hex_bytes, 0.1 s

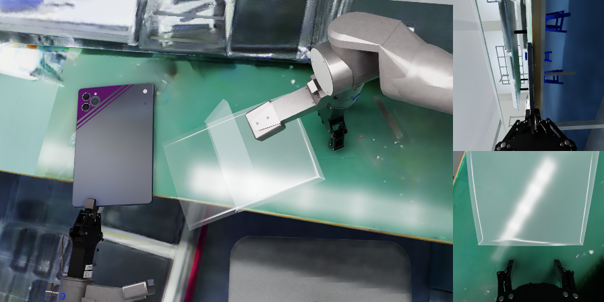R 27 837 248, -10 99 -4, -34 0 94, 70. L -414 846 115, 13 0 99, -1 100 0, 7. Camera 850, -17 96 23, 98 18 0

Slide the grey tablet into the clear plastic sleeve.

8087F77F88008008000008858017A47FE71B7F7FFF
